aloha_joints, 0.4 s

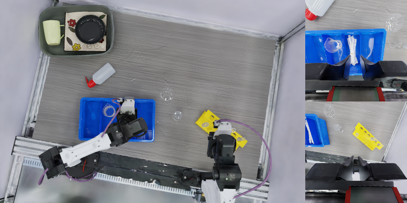R joints 9 58 82 -82 0 1, 178 -273 271, 52 9 -85, 17 -99 0, 16. L joints -56 84 64 -51 -31 -58, 224 92 128, 58 7 -81, 14 -99 2, 32. Camera 147 -22 1526, 12 1 -99, 18 -98 1
[-0.969, 1.468, 1.118, -0.889, -0.548, -1.014, 0.37, 0.159, 1.012, 1.426, -1.425, -0.003, 0.009, 0.18]

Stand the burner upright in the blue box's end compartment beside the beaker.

[-0.963, 1.675, 1.394, -0.928, -0.555, -0.944, 0.46, 0.159, 1.012, 1.426, -1.425, -0.003, 0.009, 0.19]
